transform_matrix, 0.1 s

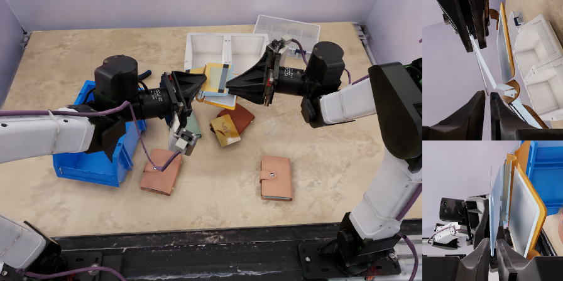R 328 -79 201, 24 97 0, -2 0 -100, 7. L 335 -11 204, 33 -91 -24, 3 26 -96, 5. Camera -119 -15 702, 53 -2 -85, -4 -100 0
right matrix: 0.970 -0.016 0.242 0.328 -0.242 0.000 0.970 -0.079 -0.015 -1.000 -0.004 0.201; gripper: 0.007
left matrix: -0.943 0.032 0.330 0.335 -0.311 0.262 -0.914 -0.011 -0.116 -0.965 -0.237 0.204; gripper: 0.005

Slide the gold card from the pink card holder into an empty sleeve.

right matrix: 0.970 -0.017 0.242 0.328 -0.242 0.000 0.970 -0.079 -0.017 -1.000 -0.005 0.201; gripper: 0.000
left matrix: -0.944 0.026 0.328 0.335 -0.310 0.264 -0.913 -0.009 -0.110 -0.964 -0.241 0.202; gripper: 0.004
